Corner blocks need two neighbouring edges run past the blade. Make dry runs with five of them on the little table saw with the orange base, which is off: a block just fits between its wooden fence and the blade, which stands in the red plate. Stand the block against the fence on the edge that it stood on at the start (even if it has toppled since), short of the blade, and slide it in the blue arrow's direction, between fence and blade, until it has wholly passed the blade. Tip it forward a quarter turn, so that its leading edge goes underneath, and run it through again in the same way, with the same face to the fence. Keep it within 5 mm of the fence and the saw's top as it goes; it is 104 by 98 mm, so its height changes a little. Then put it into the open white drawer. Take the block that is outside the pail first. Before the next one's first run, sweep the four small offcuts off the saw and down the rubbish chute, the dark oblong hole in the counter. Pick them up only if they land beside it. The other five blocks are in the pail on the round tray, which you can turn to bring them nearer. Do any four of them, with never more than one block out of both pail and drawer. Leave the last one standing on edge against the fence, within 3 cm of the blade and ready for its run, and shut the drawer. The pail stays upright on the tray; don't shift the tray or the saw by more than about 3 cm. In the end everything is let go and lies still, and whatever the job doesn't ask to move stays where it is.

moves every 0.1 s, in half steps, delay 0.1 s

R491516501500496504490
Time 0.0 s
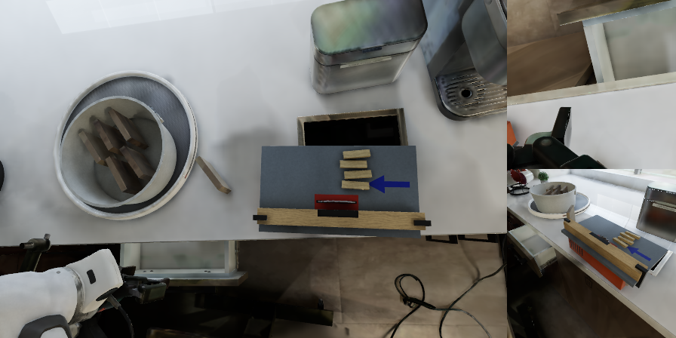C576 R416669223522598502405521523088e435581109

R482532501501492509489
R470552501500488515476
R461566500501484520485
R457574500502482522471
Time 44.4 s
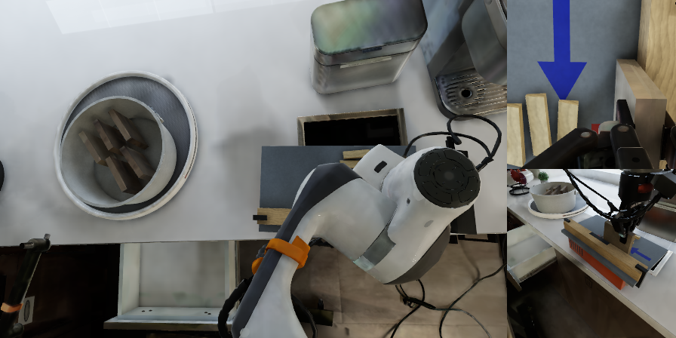C576 R537680259503600498495499400017e462584170

R463496500
R461498501
R461498501
R461496501
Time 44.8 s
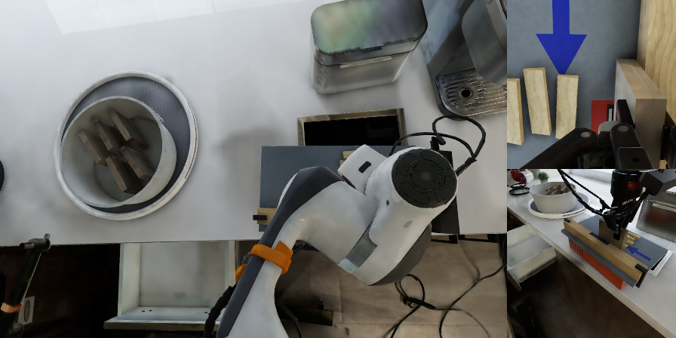C576 R530680259503600499495499400017e460582167

R461496501
R461496501
R462496502
R463496500
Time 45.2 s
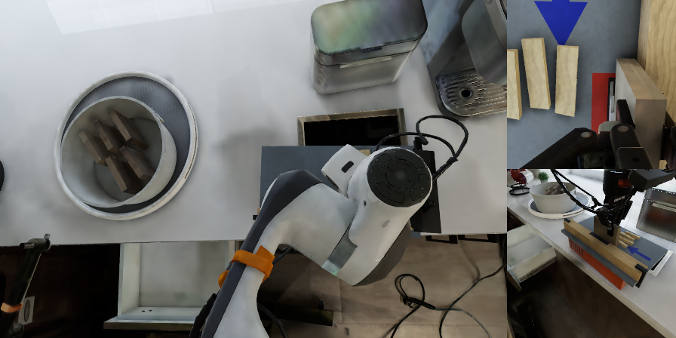C576 R525680260502600498495499400017e458581165

R463496500
R463496500
R462496502
R462496502
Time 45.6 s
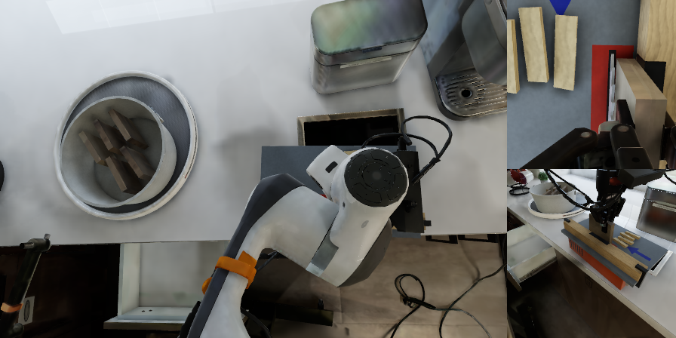C576 R518680260502600498495499400017e457580162

R462496502
R462496502
R462496502
R464496503
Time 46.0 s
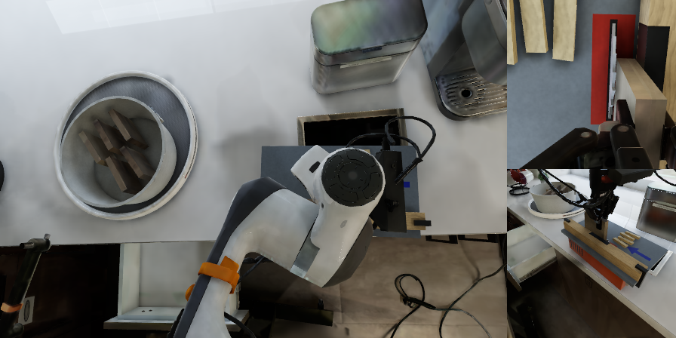C576 R512680260502600498496499400017e455579161

R464496503
R464496503
R464496503
R464496503
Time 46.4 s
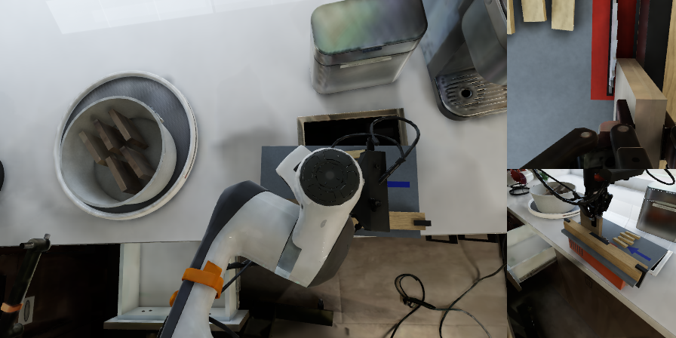C576 R505680260502600498496498400017e453578158

R464496503
R464496503
R477496504
R479496504
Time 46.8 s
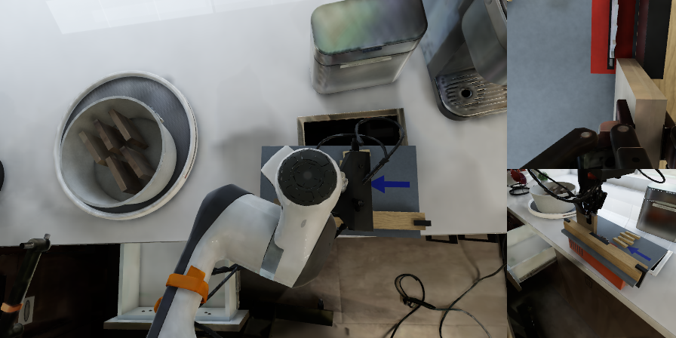C576 R499681260502600498496498400017e452578157

R481496503
R481496503
R488496504
R490496504
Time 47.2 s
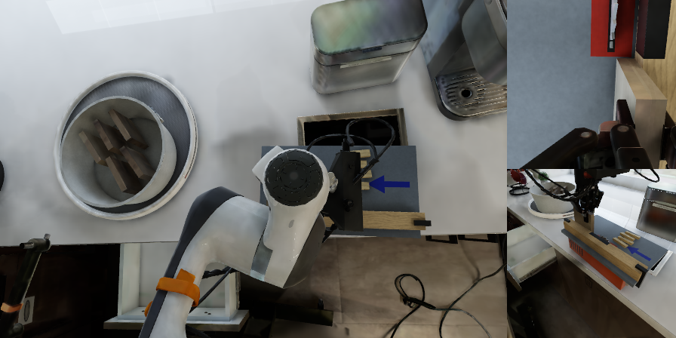C576 R496681260502600498496499400017e451577156

R490496504
R488496504
R490496504
R491494505
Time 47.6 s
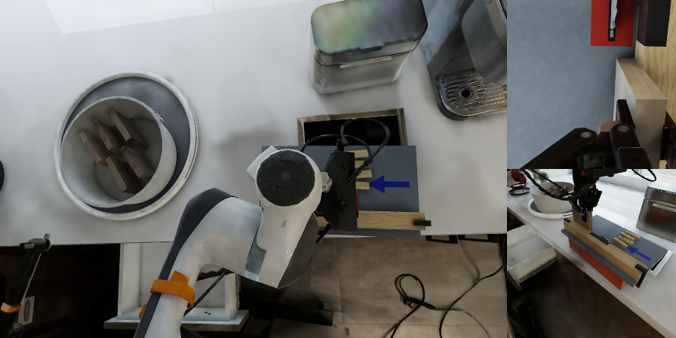C576 R494681260502600499495499400017e451577155

R495492507501500496490
R500492506
R501494507
R504494506
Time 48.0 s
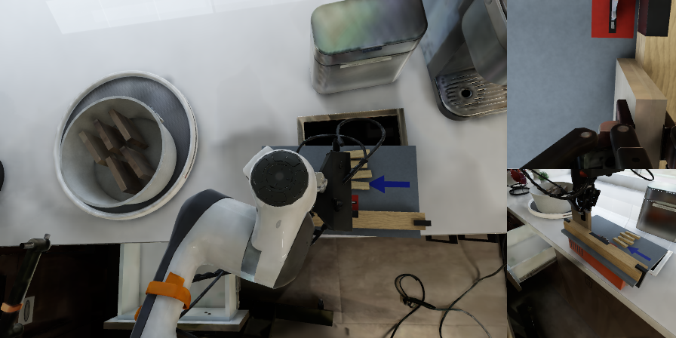C576 R492680261502600499495499400017e451577155

R504494506
R504494506
R504494506
R504494506
R505496504
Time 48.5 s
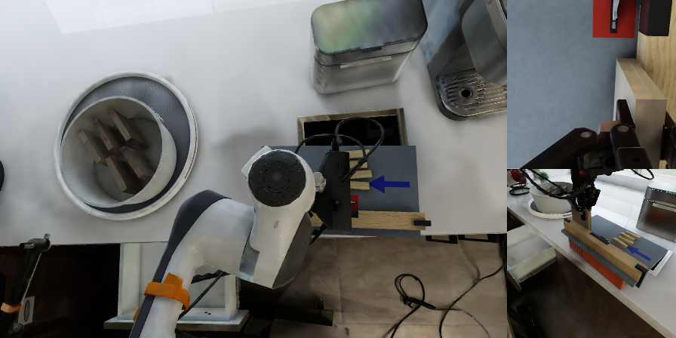C576 R492680261503600499496499400017e451577154

R506496502
R506498502
R506498502
R504498501
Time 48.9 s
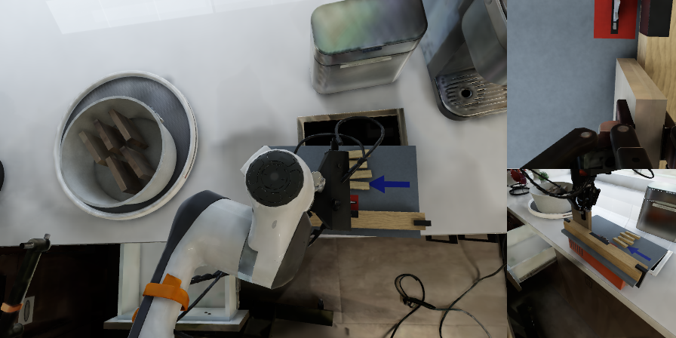C576 R492680261504600499495499400017e451577154

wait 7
R500506500
R500510500499498504490
R500510500
R500510500
R500508500499498504523
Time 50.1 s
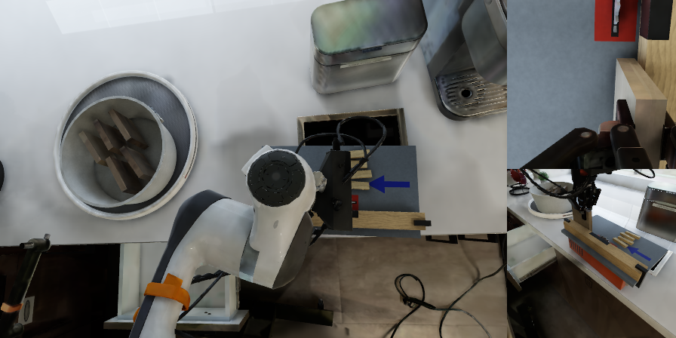C576 R493680261504600499495500400017e451577154

R497506501499498504523
R497506501499498504523
R497504501500498504515
R497502501499498504506
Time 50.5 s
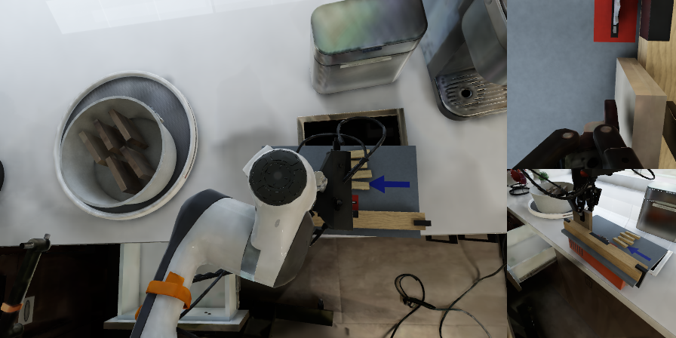C576 R493681261503600499496499400040e451577155

hold
hold
hold
hold
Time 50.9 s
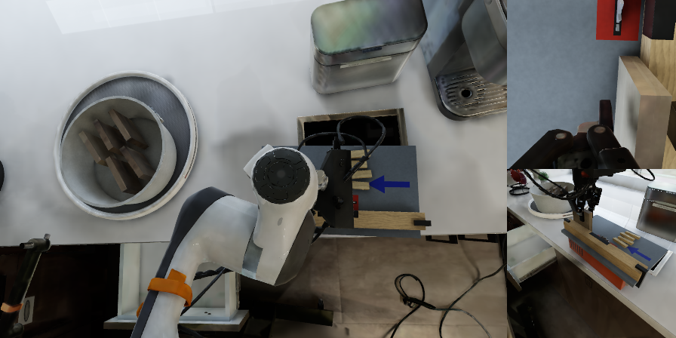C576 R493681261502600499496499400040e451577156

hold
hold
hold
R500500500503500514500
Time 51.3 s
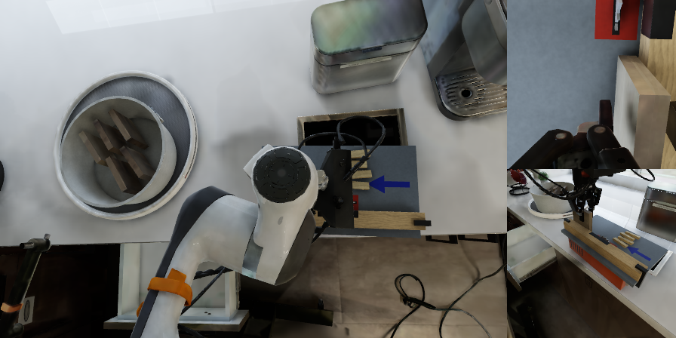C576 R493681261502600498496498400040e451577156

R500500500503500529500
R503500499502502542500
R508502501503502546500
R509504506502500548500
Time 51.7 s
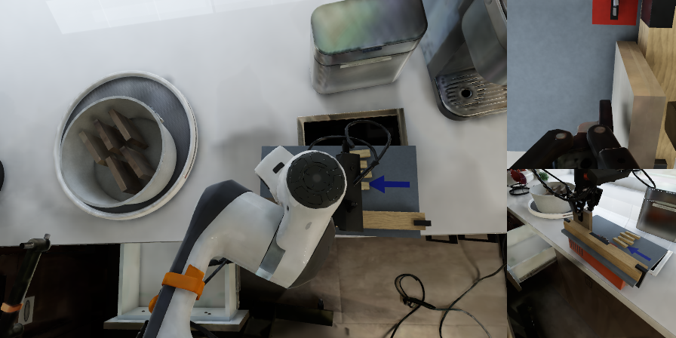C576 R492680260483598500496499400040e453578158

R506504507501500550500
R505506509501500550500
R507506509501500550500
R507506509501500550500
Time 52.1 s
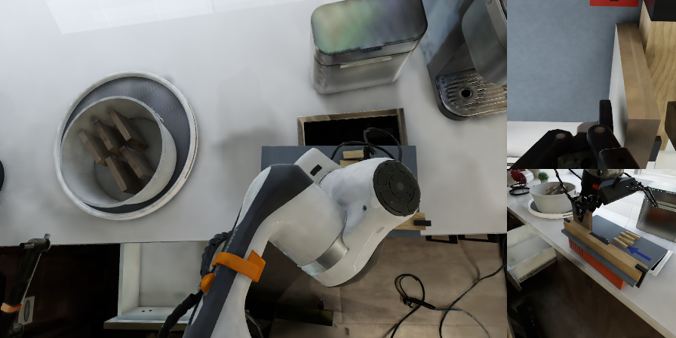C576 R491680260459591502495500400040e457580163

R508506507501500550500
R510506508501500550500
R510508506501498552500
R510508506501498552500
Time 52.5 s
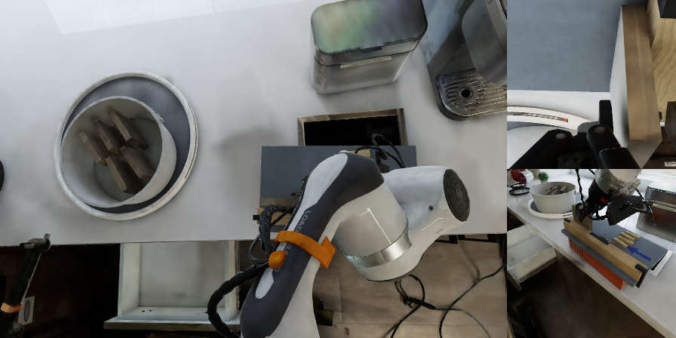C576 R491679260433574504496501400040e465586172

R512510507501500552500
R512510507499500534500
R510510506497500518500
R505506504497498507500
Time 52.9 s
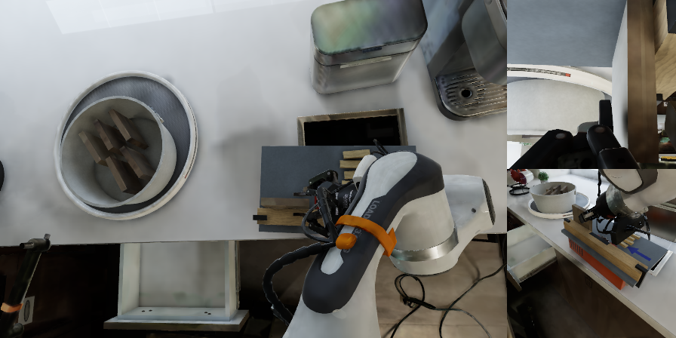C576 R493681261419558505495501400040e473592178

R499500504
R499498502496500499460
R500500500496500499460
R501504496496502500463
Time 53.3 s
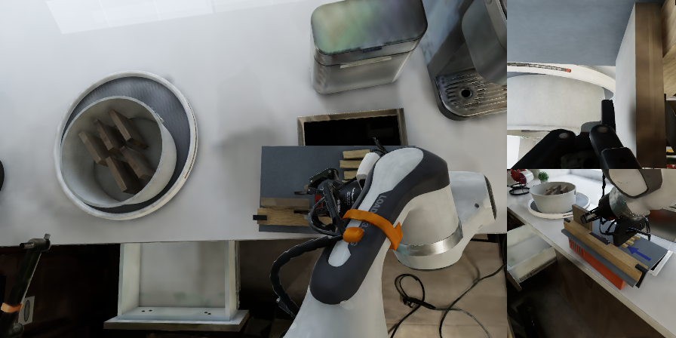C576 R492680262418557504497502400028e474594180

R502504494496502500472
R502506494496502500482
R502506494496502499483
R501506496496500499483
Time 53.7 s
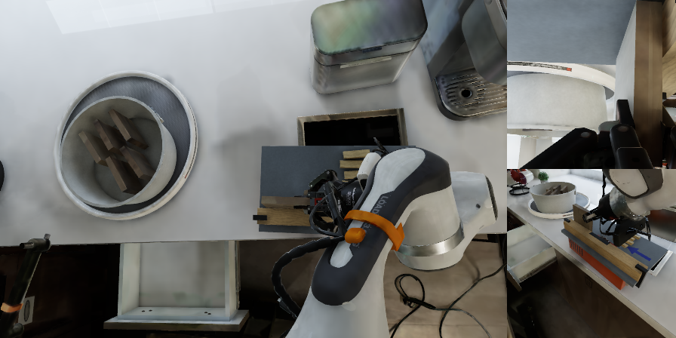C576 R492680262418557504496502400017e474594180

R501506496496500499483
R501506496
R501506496
R501506496
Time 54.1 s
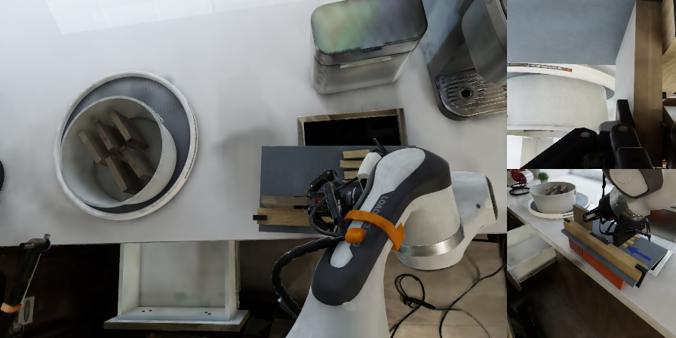C576 R492680262418557504495500400017e474594180

R501506496
R501506496
R501506496
R501506496
R501506496
R501504498
R501504498
R501504498
R501504498
R501504498
R501504498
R501504498
R501504498
R501504498
R503486499501498492490
R506466502503498486490
R512438507505498472490
R518410514508498460490
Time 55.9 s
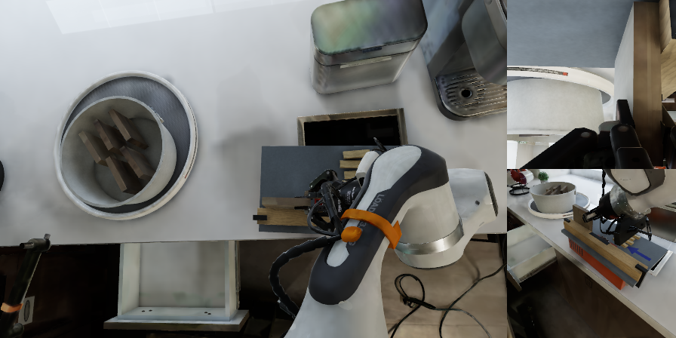C576 R494680261421561501498499400017e473592179

R525398519508500449490
R527396524507500445490
R535410525507502445490
R542426524507502445490
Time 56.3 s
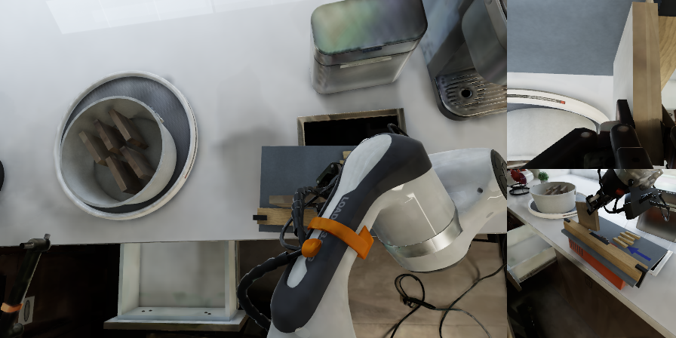C576 R500668262440580499500499400017e468588174

R556444522506502447490
R563452521506502447490
R570460519506502448490
R573462517506502448490
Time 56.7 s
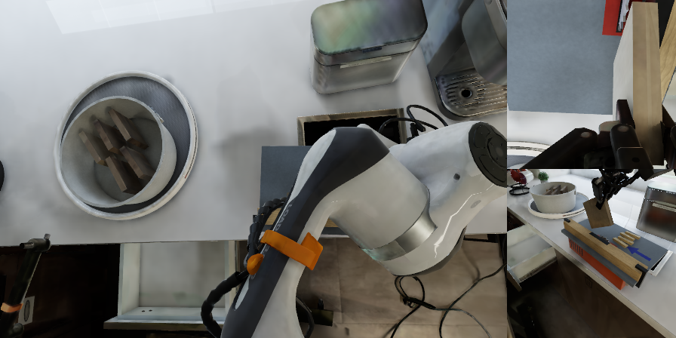C576 R510664263463593498501498400017e463585170

R574468515508502449490
R574472515508502447490
R571480511508500447490
R566488507508500449490
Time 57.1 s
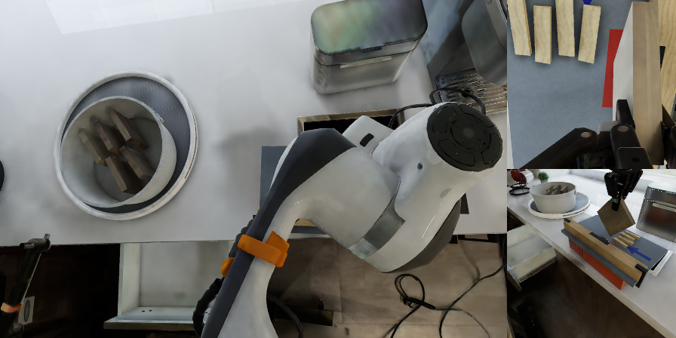C576 R525662265492600497500497400017e461584169

R559498504508500449490
R553504502507500451490
R544512503507500451490
R538516502507500451490
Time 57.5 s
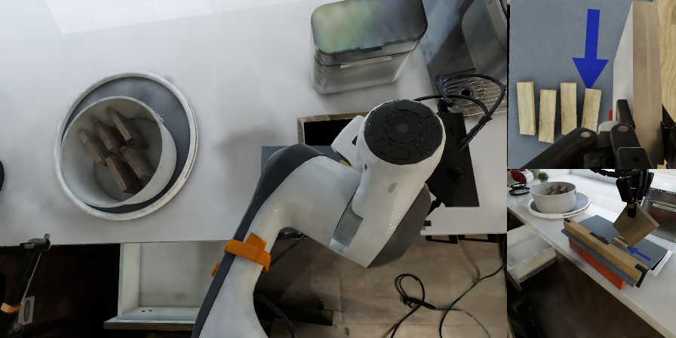C576 R539664266525597496500496400017e460583168

R527526502507498451490
R518532503507498451490
R504540495509498463490
R493542491510498476490
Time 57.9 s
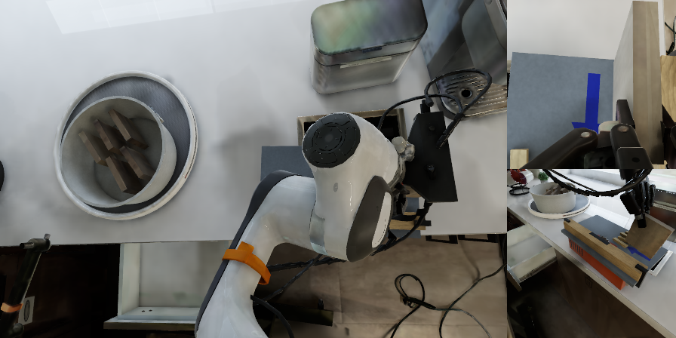C576 R546670267551586495500494400017e458583169

R490534487510498487490
R487522480510498496490
R484510476509500499490
R480504475510500502490
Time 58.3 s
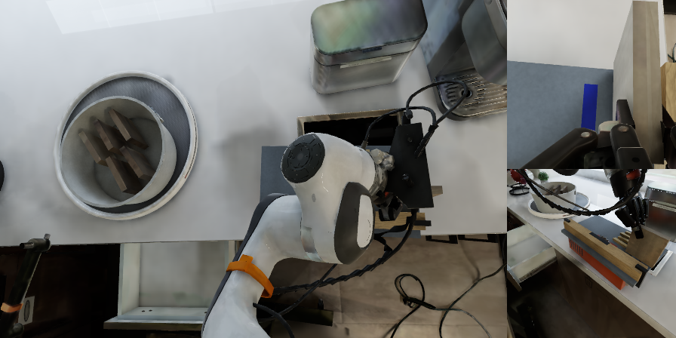C576 R547676265557582495500494400017e458583169

R477498476509500504490
R476492480509500504490
R476490480509500504490
R474492479509500504490
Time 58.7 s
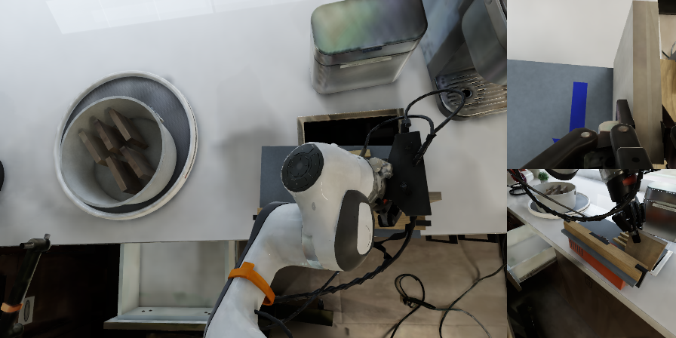C576 R547678263557582495500494400017e458582167

R474494479509498504490
R474496479509498504490
R475494481509500504490
R477494487509500506490
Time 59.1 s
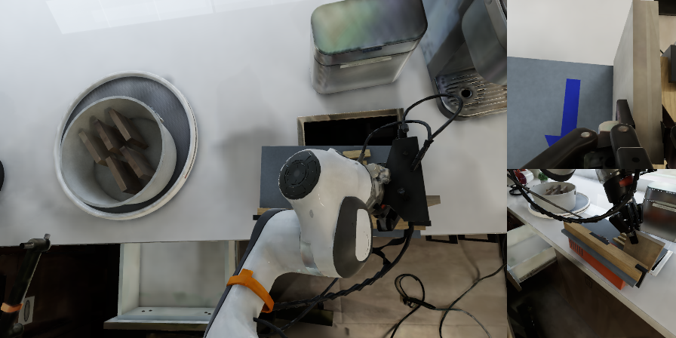C576 R546678261558582496501494400017e458581166

R478494489509500506490
R480492492509500506490
R480492492509500506490
R480492492509500506490
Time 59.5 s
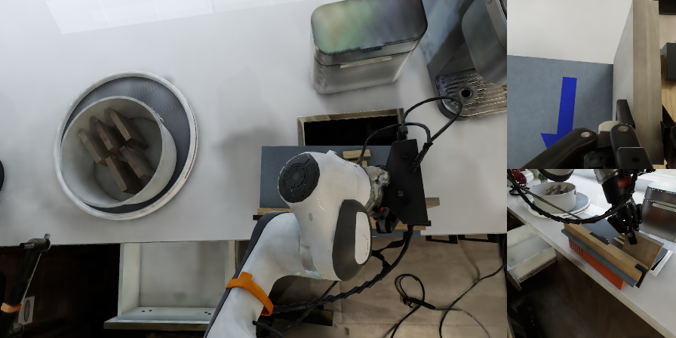C576 R546678260558582496501495400017e457581164

R481492494507500505490
R484494498507502505490
R489496500
R495498502
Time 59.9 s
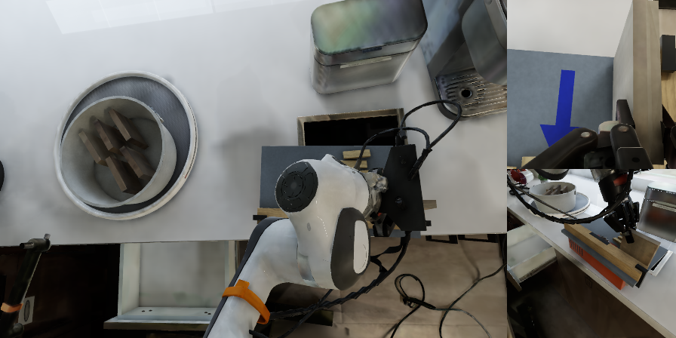C576 R543677259556583499501498400017e456580162

hold
R503502503
R503504503
R503502503
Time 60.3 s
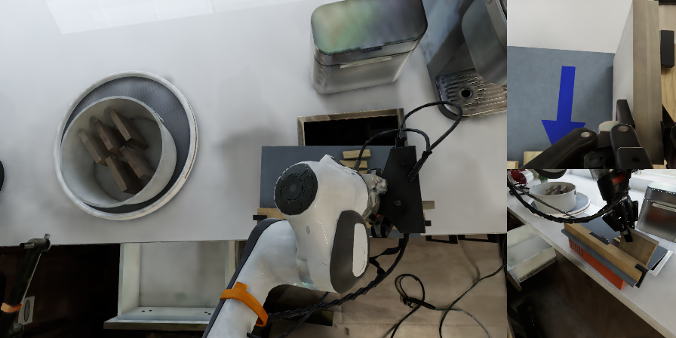C576 R543677259555583499500499400017e456580161

R503502503
R503502503
R503502503
R503502503
R503502503
R503502503
R503500503
R503500503
R503498503
R503498503
R503498503
R504498501
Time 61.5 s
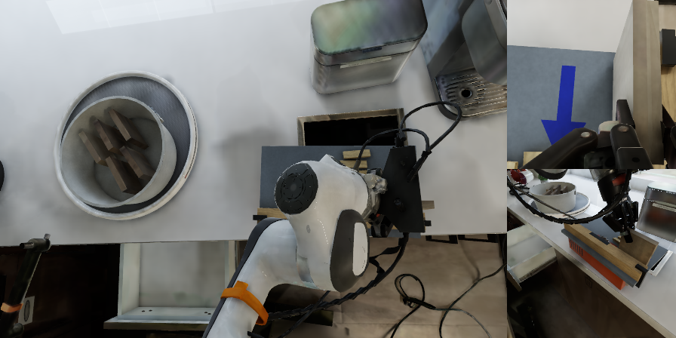C576 R543677259555583499500499400017e456580162

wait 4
R492500499
R484500498
R477502497
R474502496498502499490
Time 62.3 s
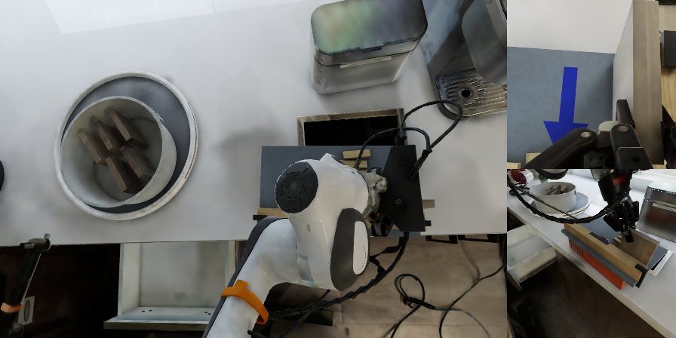C576 R543677260556583499500499400017e456580162

R471502492
R468502487
R467502485
R475502481
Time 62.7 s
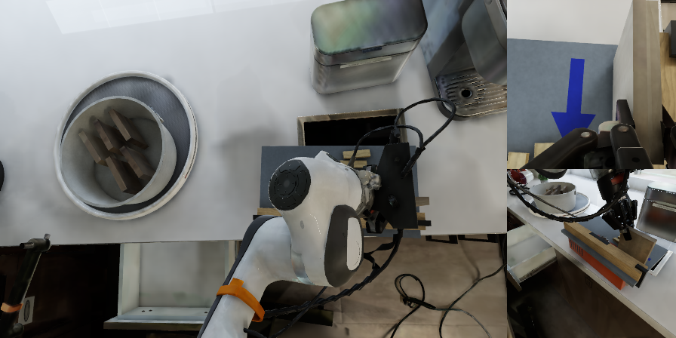C576 R541678261555583500500500400017e456580162

R480500481
R483498478
R483498478
R483498478
R483498478
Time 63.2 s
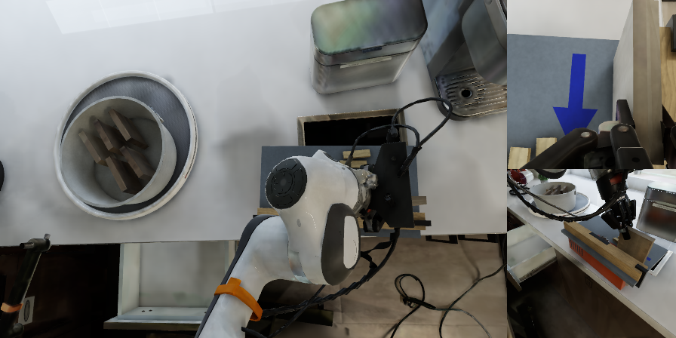C576 R540678261555583500500500400017e456580162

R486498481
R489498485
R496496490
R500496496
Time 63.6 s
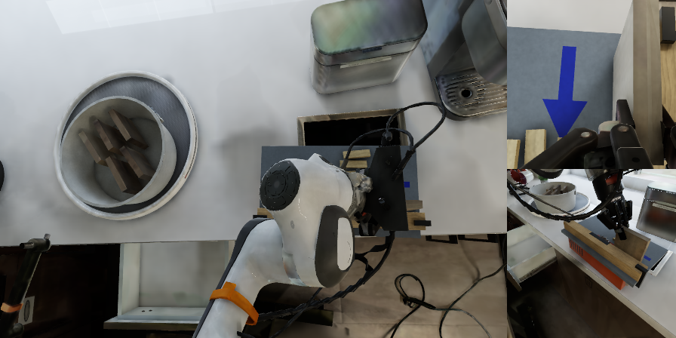C576 R538678259556583498499498400017e455579161

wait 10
R497500501
R493500501
R493500501
R493500501
R493500501
R493500501
R493500501
R493500501
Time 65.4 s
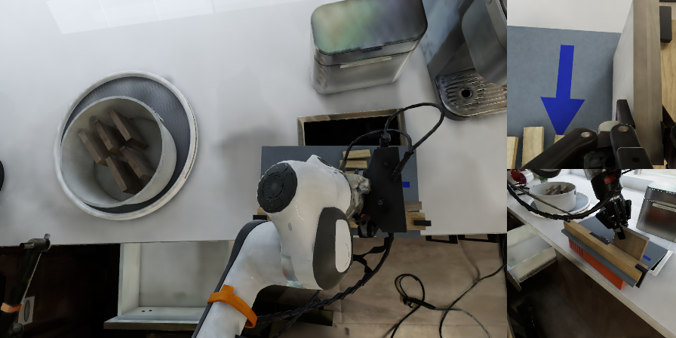C576 R537678259556583498500498400017e455579160

R496500500
hold
hold
R496500499
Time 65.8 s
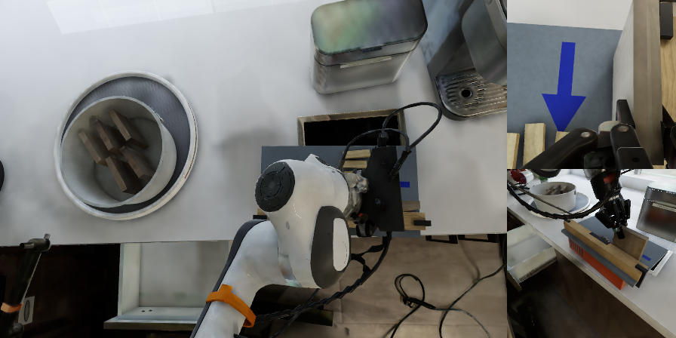C576 R537678259556583498499498400017e455579160

R492500499500502500490
R486500498
R481500499
R478500500
R477500499
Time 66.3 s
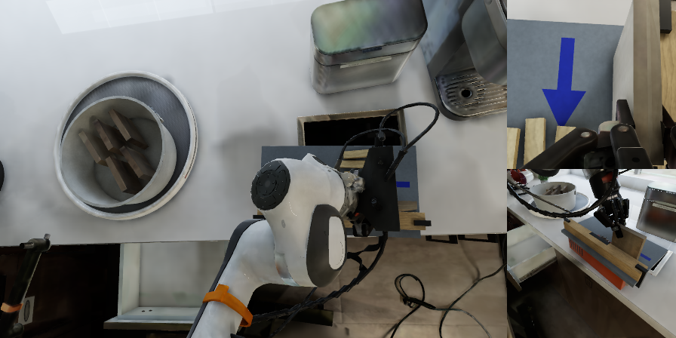C576 R534678259556583497498498400017e454579160

R472500500
R470500499
R466500499
R466500499
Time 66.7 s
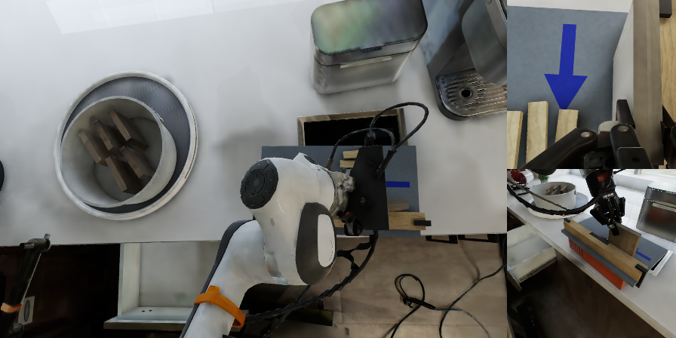C576 R530678259556583497498498400017e453578159

R466500499
R466500499
R464500498500502500490
R462500498
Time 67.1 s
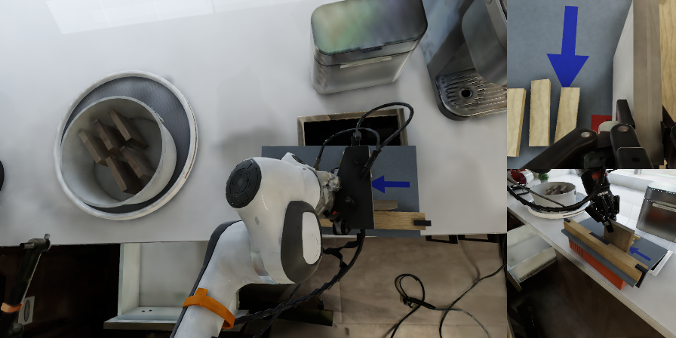C576 R525678260556583497498498400017e452578158

R460500499
R460502499
R458502498
R458500498
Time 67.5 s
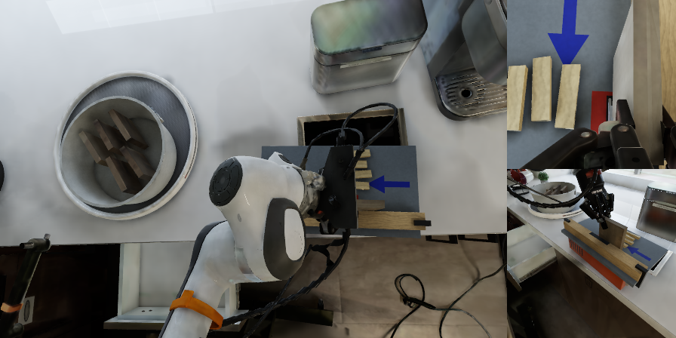C576 R519678260556583497497498400017e451578157

R457500500
R457500500
R457500500
R457502500
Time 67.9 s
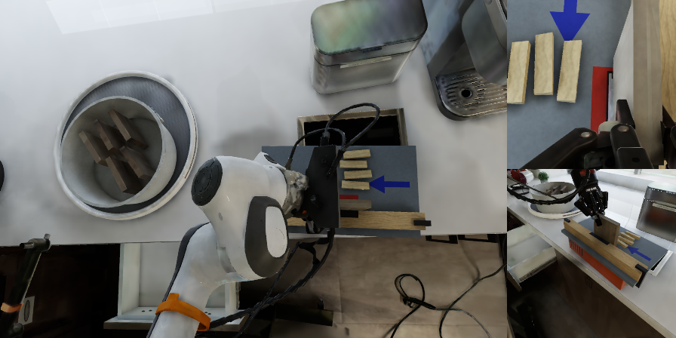C576 R513677260556583497498498400017e450577155

R457502500
R455502499
R455502499
R455502499
